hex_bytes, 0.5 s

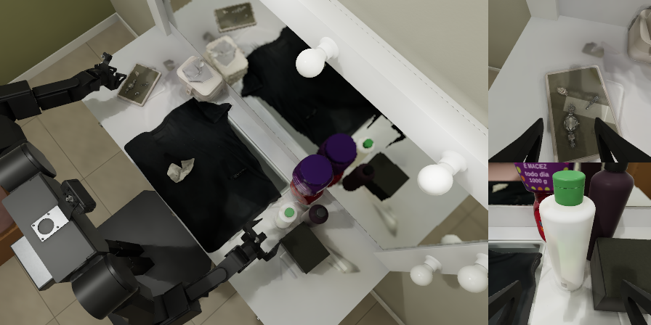R 92 1222 108, 70 38 60, 65 -1 -76, 99. L -522 1235 760, 41 67 62, 83 1 -56, 51. Camera 1367, 0 96 29, 100 0 0

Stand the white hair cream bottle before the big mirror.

8A27E7A4C8028087FF02C80080080080F7F88077B8
